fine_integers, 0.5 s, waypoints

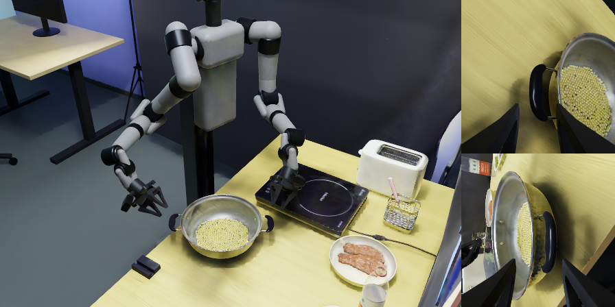R 240 -432 112, 84 26 -48, -37 -38 -85, 43. L 502 -132 122, 29 -74 -61, -61 -63 48, 35. Base. Camera 1219 -1015 1107, -61 56 -56, 68 73 0
23993,-43199,11160,-19287,10716,-9015,4332,50234,-13185,12227,22321,-6339,6900,3455,0,0,0

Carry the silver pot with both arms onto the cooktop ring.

24191,-43109,9706,-19303,10718,-9023,4422,50330,-15029,10442,22377,-6301,6948,3512,0,-1,2
